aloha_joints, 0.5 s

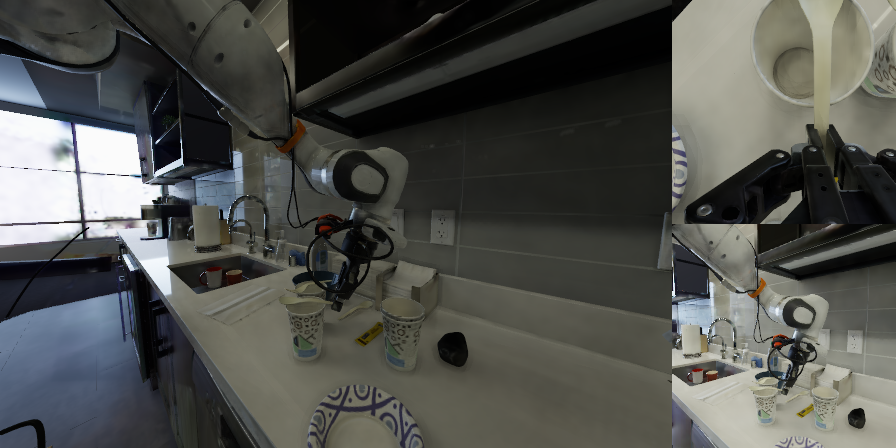R joints -2 14 -9 -111 15 109 31, 530 -52 113, -22 26 -94, 75 66 1, 10. Camera 186 -359 340, 74 67 -10, 67 -74 0
[-0.042, 0.236, -0.162, -1.944, 0.256, 1.895, 0.540, 0.11]

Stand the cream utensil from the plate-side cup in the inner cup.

[-0.033, 0.190, -0.164, -1.928, 0.228, 1.851, 0.574, 0.00]
